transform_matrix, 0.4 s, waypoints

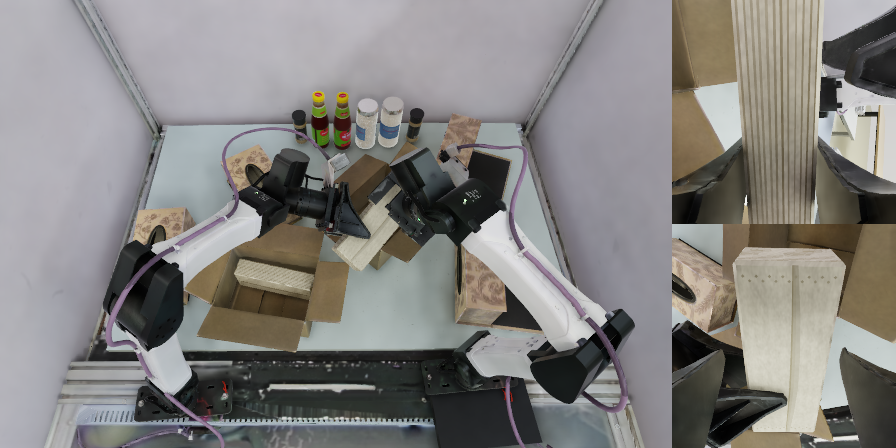R 277 -154 268, 64 5 -77, -54 -69 -49, 84. L 261 -93 225, -11 -94 -33, -46 -25 85, 42. Camera -139 -14 951, 50 -3 -86, -8 -100 -1
right matrix: 0.552 -0.535 0.639 0.277 -0.724 -0.688 0.049 -0.154 0.414 -0.490 -0.767 0.268; gripper: 0.084
left matrix: 0.880 -0.462 -0.108 0.261 -0.247 -0.251 -0.936 -0.093 0.405 0.851 -0.335 0.225; gripper: 0.042

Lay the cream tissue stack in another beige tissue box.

right matrix: 0.562 -0.536 0.630 0.295 -0.717 -0.696 0.048 -0.144 0.412 -0.478 -0.775 0.233; gripper: 0.085
left matrix: 0.878 -0.466 -0.108 0.261 -0.246 -0.248 -0.937 -0.094 0.410 0.850 -0.333 0.226; gripper: 0.032
